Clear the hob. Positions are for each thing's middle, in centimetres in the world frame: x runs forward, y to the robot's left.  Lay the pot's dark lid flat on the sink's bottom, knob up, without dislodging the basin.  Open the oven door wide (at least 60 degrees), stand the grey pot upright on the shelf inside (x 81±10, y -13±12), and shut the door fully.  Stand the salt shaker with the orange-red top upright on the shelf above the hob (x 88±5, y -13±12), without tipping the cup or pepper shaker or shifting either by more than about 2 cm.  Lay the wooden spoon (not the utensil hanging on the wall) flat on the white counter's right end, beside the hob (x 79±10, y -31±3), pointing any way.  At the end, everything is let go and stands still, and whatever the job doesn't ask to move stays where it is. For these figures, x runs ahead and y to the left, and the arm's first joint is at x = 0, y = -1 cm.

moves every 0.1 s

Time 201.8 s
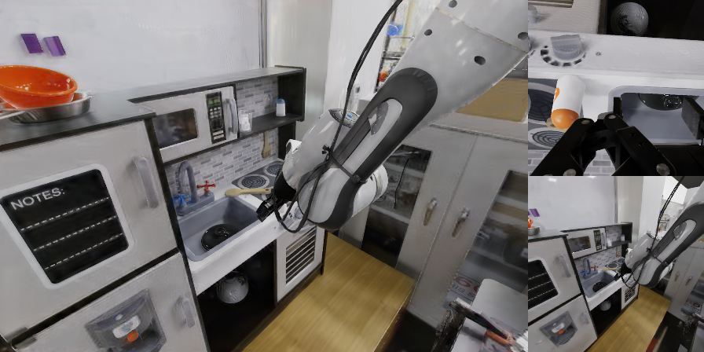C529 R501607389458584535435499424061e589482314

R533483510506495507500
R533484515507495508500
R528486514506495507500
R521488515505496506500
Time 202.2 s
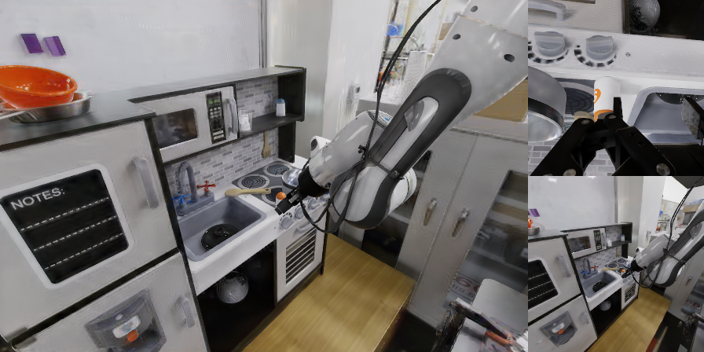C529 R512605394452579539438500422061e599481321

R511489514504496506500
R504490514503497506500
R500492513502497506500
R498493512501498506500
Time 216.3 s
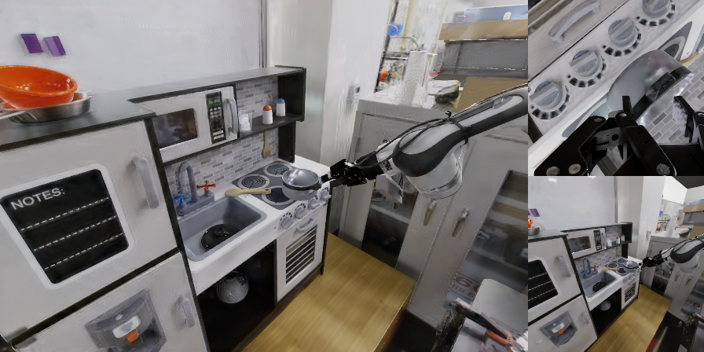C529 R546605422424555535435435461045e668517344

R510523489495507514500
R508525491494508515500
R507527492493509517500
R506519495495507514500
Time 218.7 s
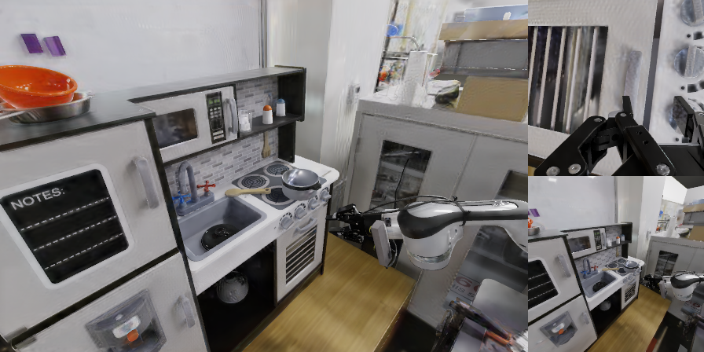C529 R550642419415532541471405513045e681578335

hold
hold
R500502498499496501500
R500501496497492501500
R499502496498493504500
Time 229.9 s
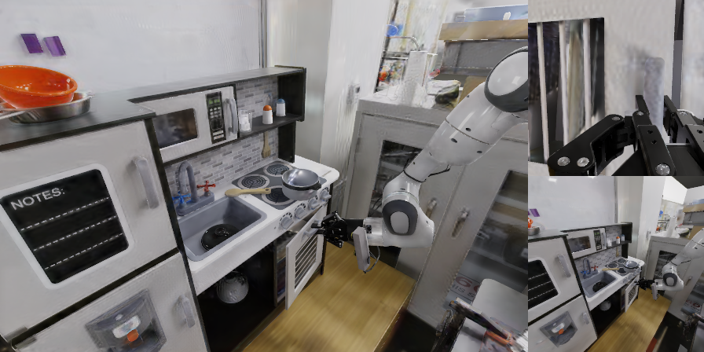C529 R540652424412526539478403514020e626526363

R550501486506489496490
R554501492507489496490
R556501497507489496490
R553501501507490497490
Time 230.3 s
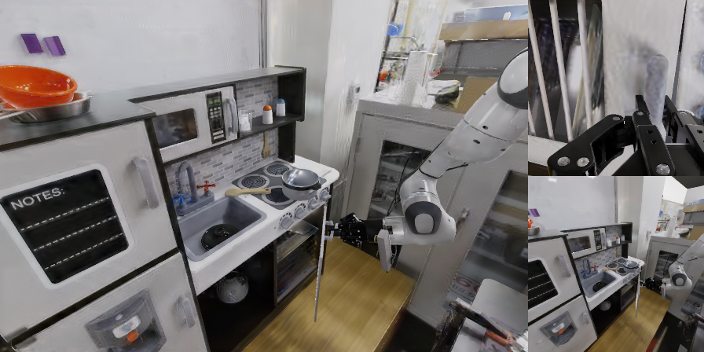C529 R554652421409526531474404504020e632524362

R551501508507490498490
R549501514508489499490
R544501516507488500490
R540501522507487503490
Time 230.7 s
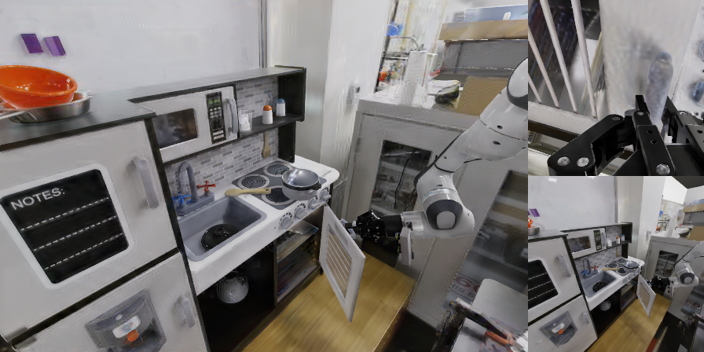C529 R569651425407526525471405492020e637525361

R535501525505487505490
R531501525504487506490
R522501520502490505490
R517501520502491505490
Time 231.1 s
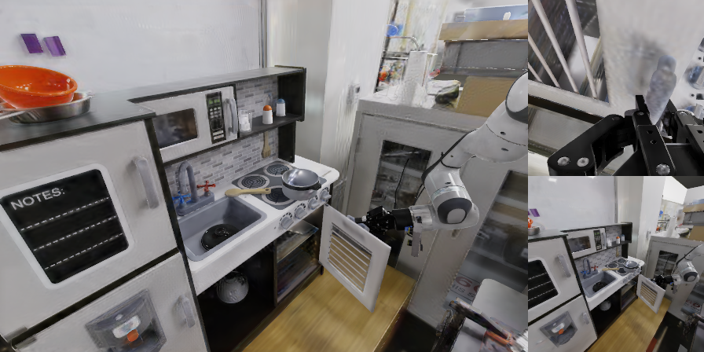C529 R578651430405523519474405484020e640530362

R513501519501492505490
R511501519500492505490
R509501518500492505490
R507501516499493504490
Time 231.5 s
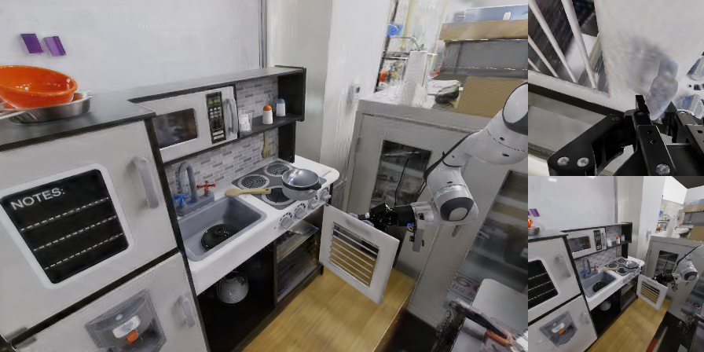C529 R582651435403520514478405479020e642536363

R505502514499494504490
R504502512499494504490
R503502512498494503490
R503502511498494503490
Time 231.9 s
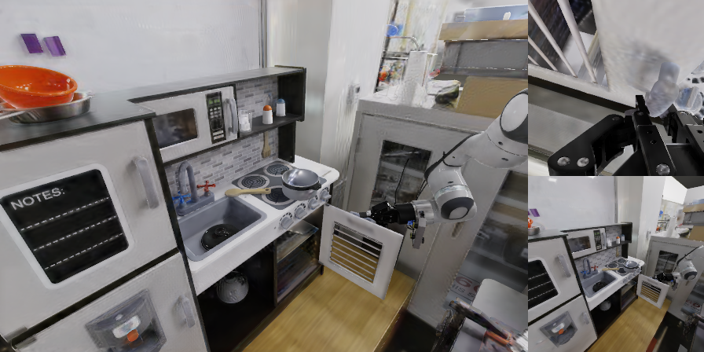C529 R584651438402517512480405477020e643540363

R502502509498494503490
R501502507498495502490
R499502504497496502490
R498502502497496501490
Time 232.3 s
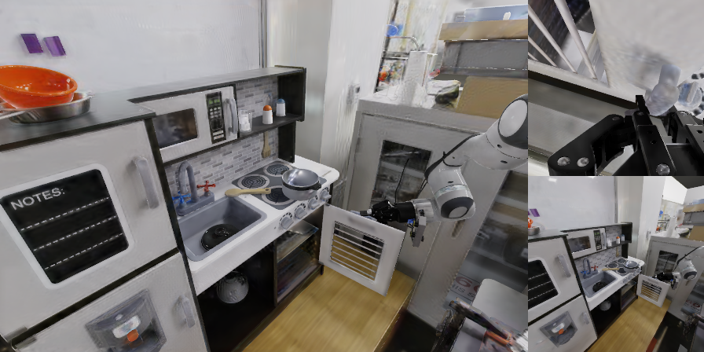C529 R585651440402516511481405476020e643543364

R498502501497496501490
R497502500497496501490
R497502500497497501490
R497502499497498501490
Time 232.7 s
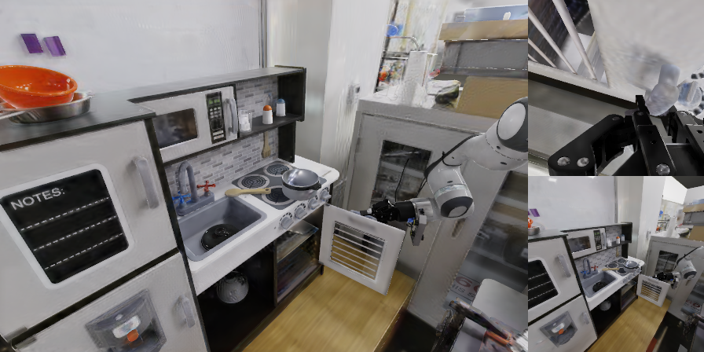C529 R586651441402516509482404477020e643544364

R496502499
R496502498
R496502498
R496502498
R496502498
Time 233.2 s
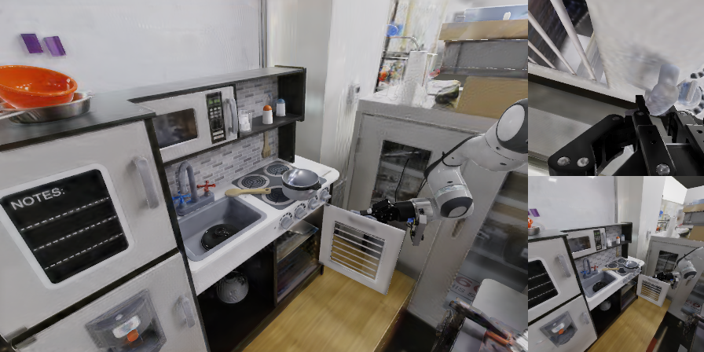C529 R586651441402515508483404478019e643545364

R496502498499499500523
R496502498499499500523
R496502498499499500523
R497501499500499500514
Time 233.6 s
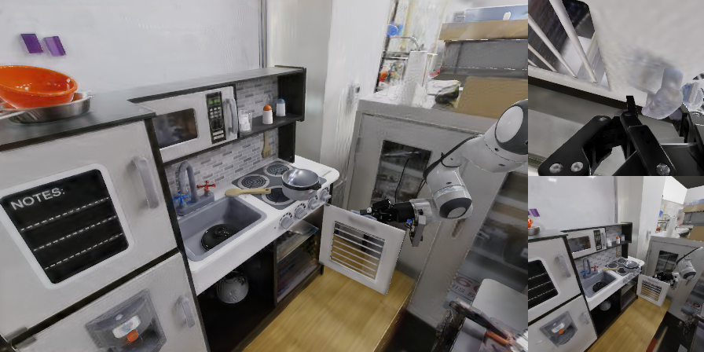C529 R585652441402515508483404479037e643546364

R499499500501499500505
R501498500
R502497500
R501498499
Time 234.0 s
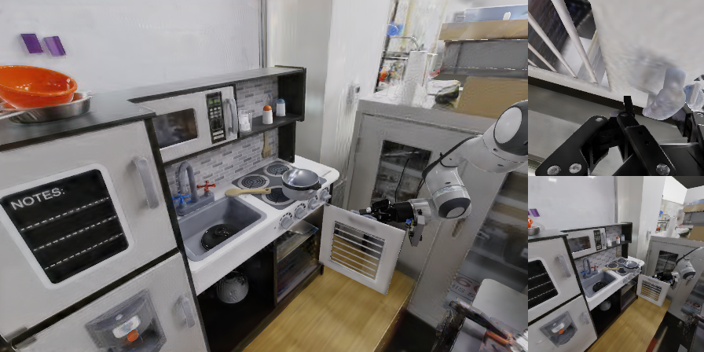C529 R584652441401515507483404478042e642546364

R501498499
R501498499
R501498499
R501499499
R511497511
R520496523
R521496524
R517478520
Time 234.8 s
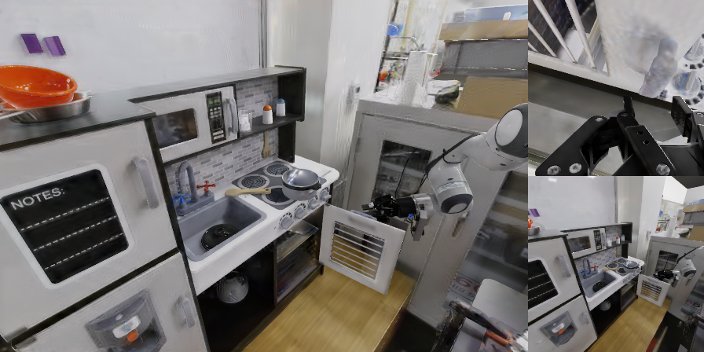C529 R589649446401515507483404477042e643546364

R510460513
R502442504498501500500
R496428498
R486423484495504499500
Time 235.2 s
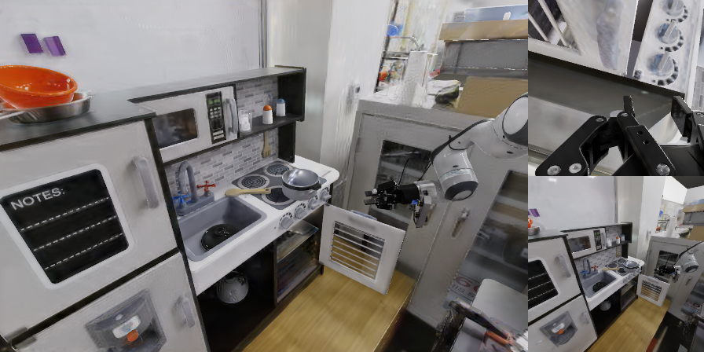C529 R590635449401514507485404477042e644538362

R478423472493507500500
R466433459491512501500
R459445450489516501500
R459461447489517501500
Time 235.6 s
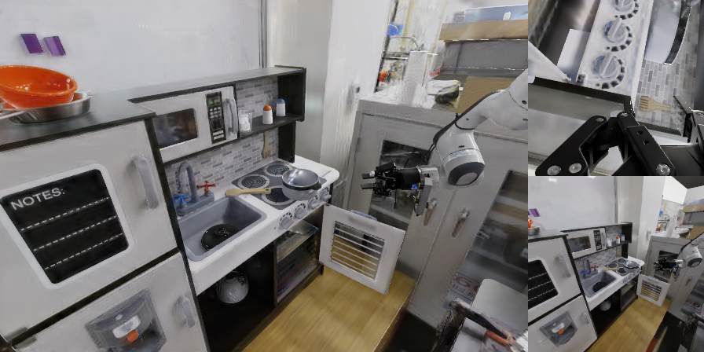C529 R581615442401510513488402485042e641517357

R462473447490516500500
R467480450492515499500
R478488462495512498500
R478490465496513498500
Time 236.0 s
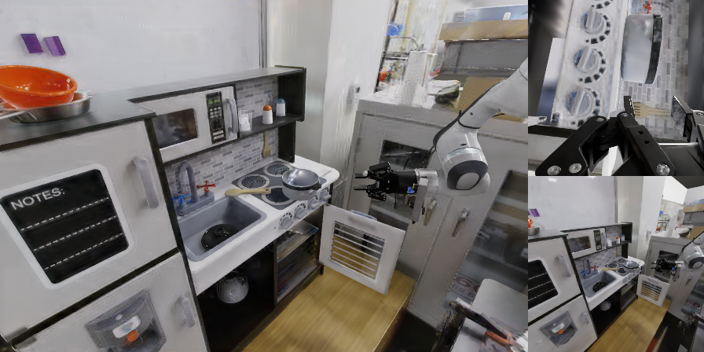C529 R570608430403508523490401495042e638503349

R476491467496514499500
R473492465496515499500
R477495469497512498500
R480497471498511497500
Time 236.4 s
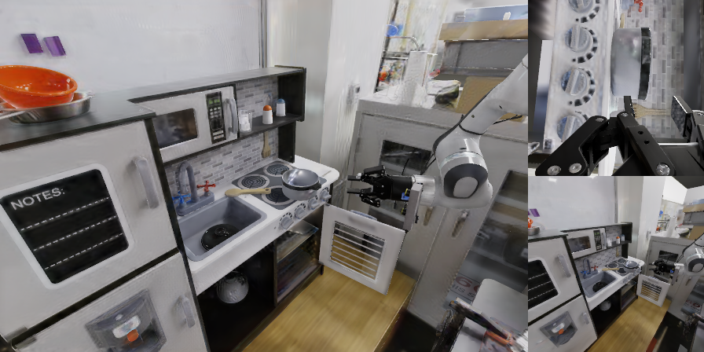C529 R562606423406506532494400500042e635497345

R484498476498510497500
R486500478499510497500
R488501480499509497500
R491502483499508497500
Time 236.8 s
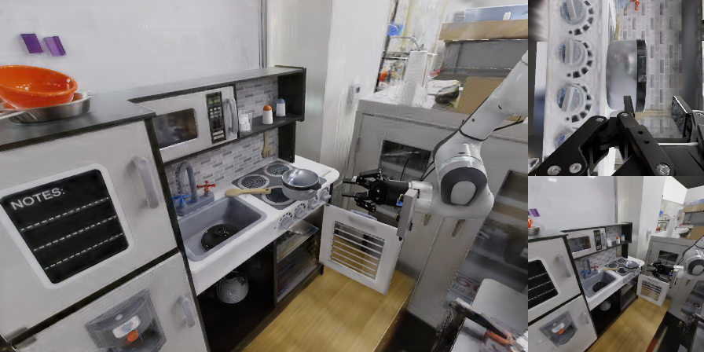C529 R558605418408505538496400501042e633494343

R493502486499506496500
R494501488499506496500
R494501489500506496500
R494501488500506496500
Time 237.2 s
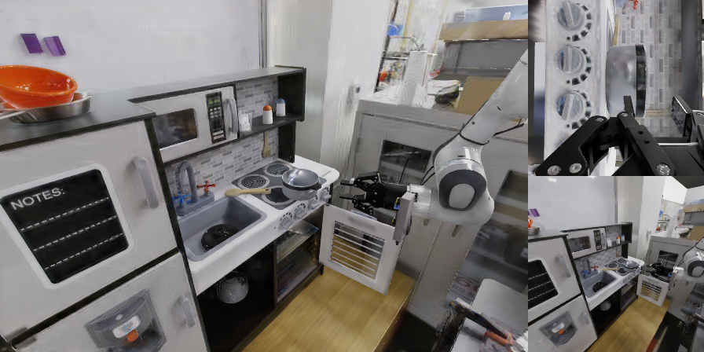C529 R555605415409504542497400502042e632493342

R494502488499505496500
R496502490499504496500
R498501492500504496500
R500501494500503496500
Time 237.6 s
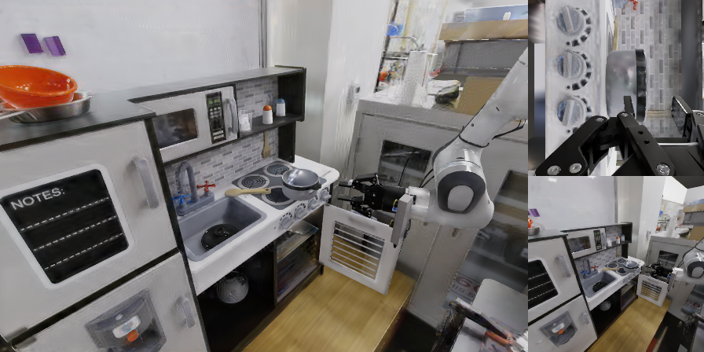C529 R554605414410504543497400503042e632493342

R500501495500503496500
R500501495500503496500
R500501495500503496500
R500501495500502496500
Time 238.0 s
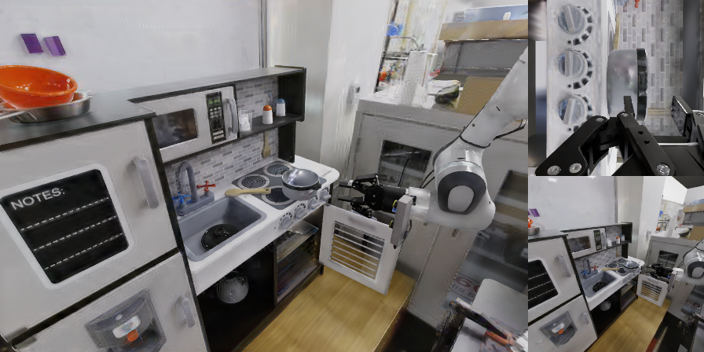C529 R554606413411505545496400503042e631492341

R500500496500501497500
R500500498
hold
hold
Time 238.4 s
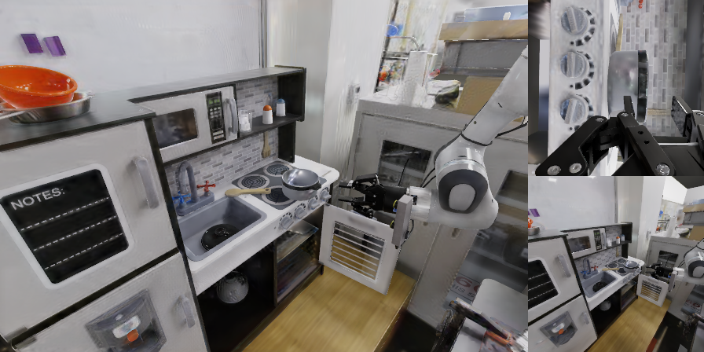C529 R554605412411507546493400503042e630490339

hold
R500502501
R500502501
hold
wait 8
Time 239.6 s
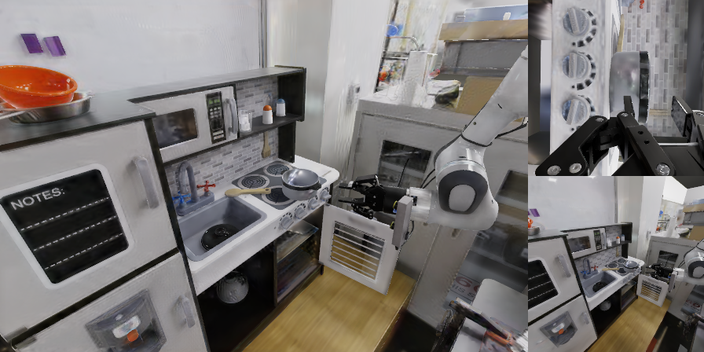C529 R554606412411507546493400503042e630491340

R500499502
R500499502
R501499502
hold
hold
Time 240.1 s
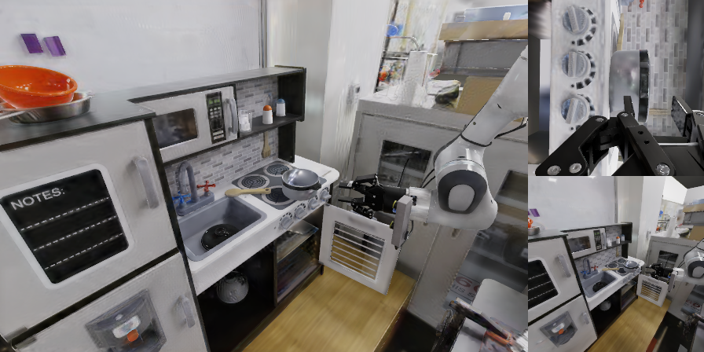C529 R554606412411507546493400503042e630491340

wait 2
R487500507
R474501513
R470501514
R462505517
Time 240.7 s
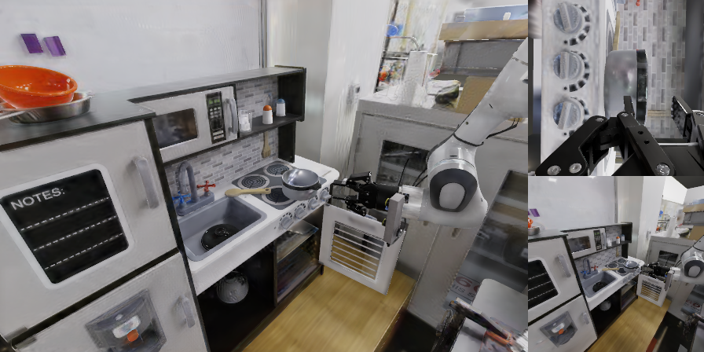C529 R550605415411505546495400502042e629492341

R460506518
R461507518
R470506514
R482506509499500498492
